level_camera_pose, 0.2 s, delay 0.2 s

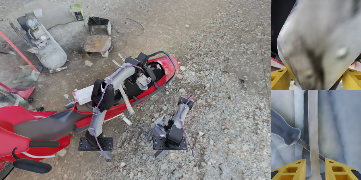R 309 1353 403, -3 99 11, 94 -1 34, 19. L 6 803 606, 2 93 37, -61 30 -73, 59. Camera 1544, 0 85 53, 100 0 0
R577838351497599511594499534019 L501701402502593537439530427059

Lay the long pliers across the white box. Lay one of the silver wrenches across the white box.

R577838350496599510594500534019 L484694398496595531509532406018
